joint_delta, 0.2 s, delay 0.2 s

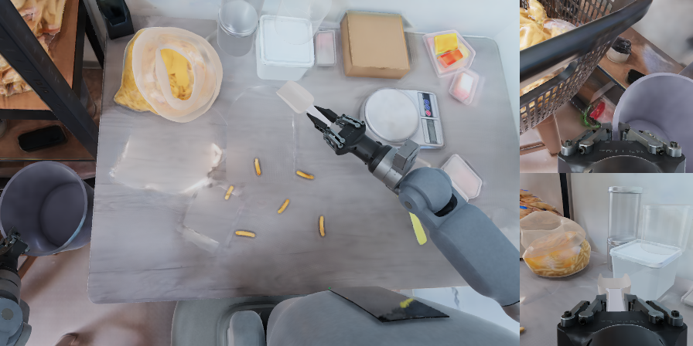R joints -61 47 1 108 32 -9 -10, 490 -64 78, 69 66 -30, 69 -72 0, 24. L joints 133 -33 -58 -102 -101 -1 -13, 251 602 -66, 59 25 -76, 63 -73 25, 10. Camera 153 204 854, 24 -17 -96, -4 -99 16

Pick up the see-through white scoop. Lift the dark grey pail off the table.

R500500500500500500500476 L435509599517515458488490
